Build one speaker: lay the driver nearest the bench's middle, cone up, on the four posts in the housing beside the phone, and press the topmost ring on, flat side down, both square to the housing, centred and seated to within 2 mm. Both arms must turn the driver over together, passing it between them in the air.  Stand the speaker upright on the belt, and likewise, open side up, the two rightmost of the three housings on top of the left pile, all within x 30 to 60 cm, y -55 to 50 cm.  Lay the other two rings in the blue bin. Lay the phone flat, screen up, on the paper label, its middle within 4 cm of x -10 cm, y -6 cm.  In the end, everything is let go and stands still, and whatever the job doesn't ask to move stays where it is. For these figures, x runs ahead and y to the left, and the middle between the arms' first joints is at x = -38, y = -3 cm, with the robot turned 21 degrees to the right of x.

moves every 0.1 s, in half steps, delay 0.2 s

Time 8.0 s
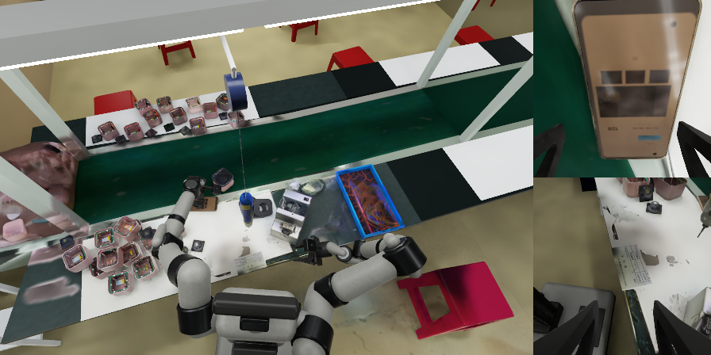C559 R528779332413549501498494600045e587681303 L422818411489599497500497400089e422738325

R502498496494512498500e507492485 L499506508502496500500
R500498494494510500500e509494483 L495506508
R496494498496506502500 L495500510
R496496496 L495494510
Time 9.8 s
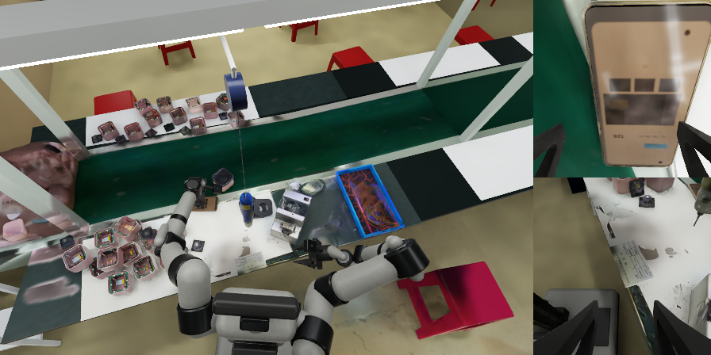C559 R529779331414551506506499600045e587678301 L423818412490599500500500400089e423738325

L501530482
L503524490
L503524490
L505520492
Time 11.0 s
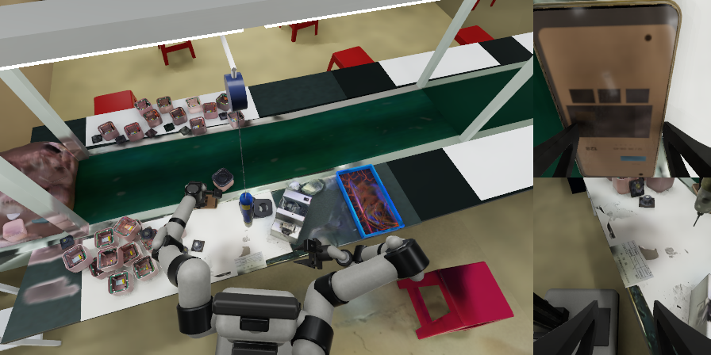C559 R529779331414551506506499600045e587678301 L423823409489599500499500400067e421740323

L500482496
L502472498
L496464500
L498464498
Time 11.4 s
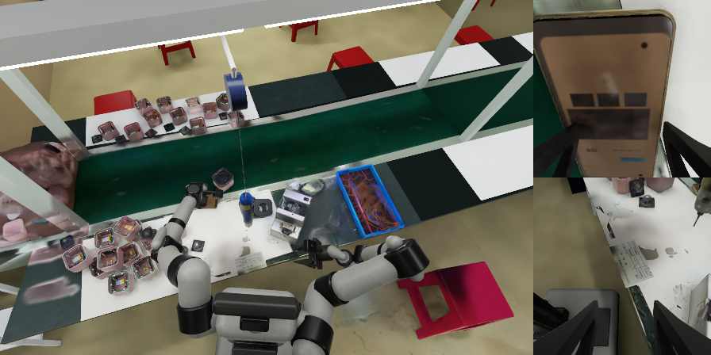C559 R529779331414551506506499600045e587678301 L424822409489599501498500400067e420740322

L500470500
L498480502
L500490502
L500494500
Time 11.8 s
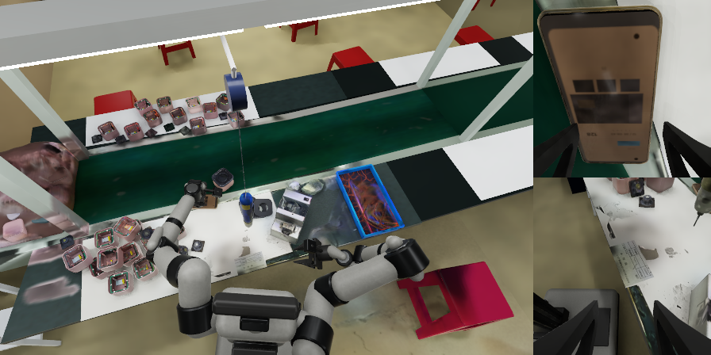C559 R529779331414551506506499600045e587678301 L423818408489599500498500400067e417738321

L500494500
L502494500
L502494500
L500494500
L500496502
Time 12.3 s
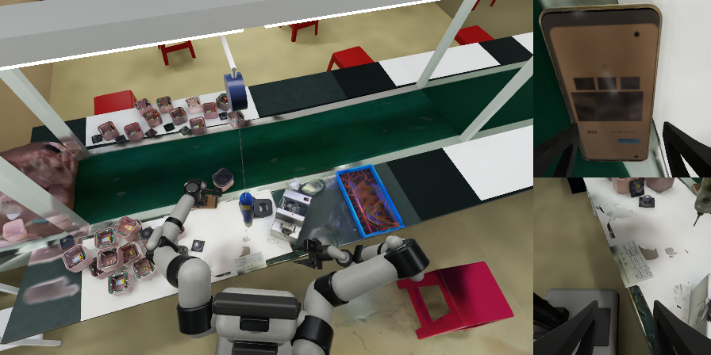C559 R529779331414551506506499600045e587678301 L423817408489599500498500400067e417738321

hold
hold
hold
hold
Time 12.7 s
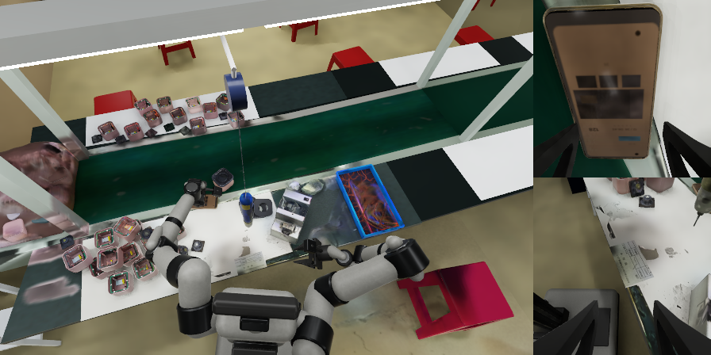C559 R529779331414551506506499600045e587678301 L423817408489599500498500400067e417737321

L500504502500500500523
L500506504498500498523
L498508506498500498514
L503504510
L501500514500500498500
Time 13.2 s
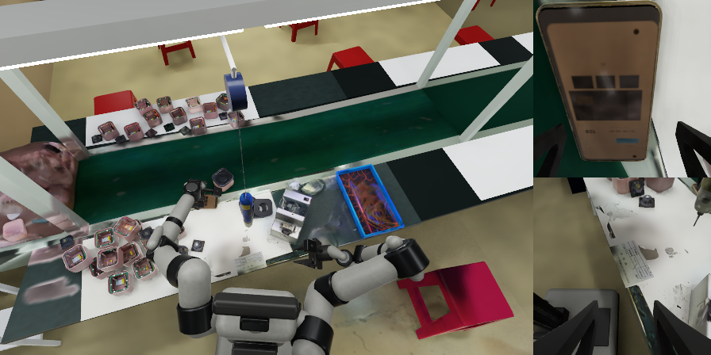C559 R529779331414551506506499600045e587678301 L423818408489599498499498400088e418738322

L499502514
L499504512500498498500
L503504512
L503502512500500498500
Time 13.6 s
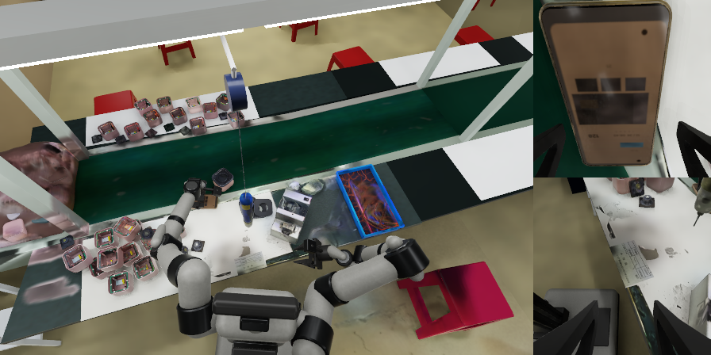C559 R529779331414551506506499600045e587678301 L423819409490599497500497400089e421738324

L503498510
L503496508
L500496506
L498498506
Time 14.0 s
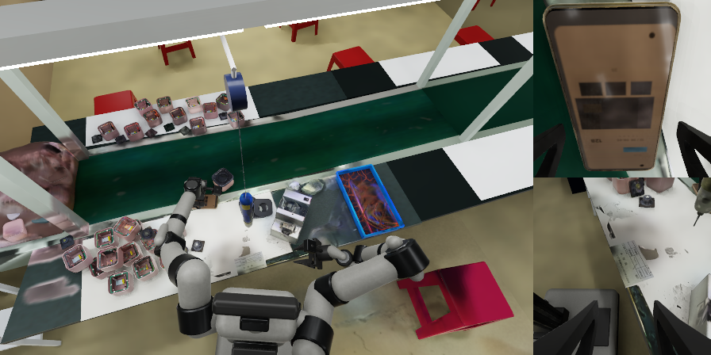C559 R529779331414551506506499600045e587678301 L423820410491599496500496400089e423738326

L498498504
hold
hold
hold
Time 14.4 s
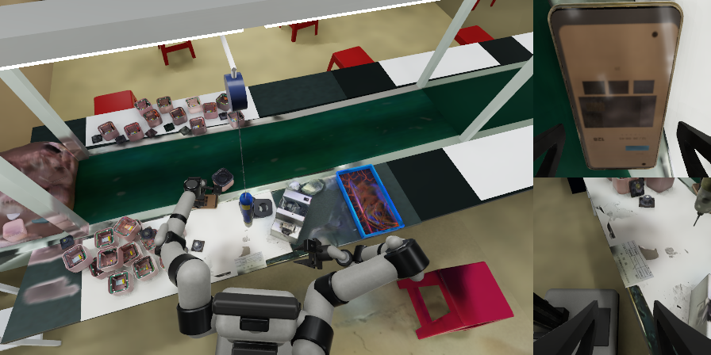C559 R529779331414551506506499600045e587678301 L423820410491600496500496400089e424738326

L500510500
L502520502
L502522500
L506518502
L504514504
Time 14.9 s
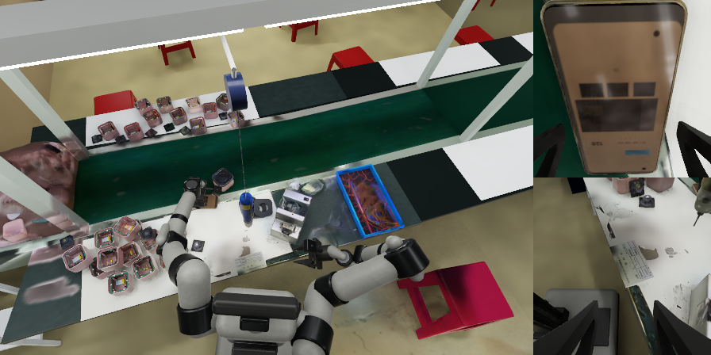C559 R529779331414551506506499600045e587678301 L423822410491599495500495400089e425738327

L502514500
L502510502
L502506502500500498479
L500504500500500500479
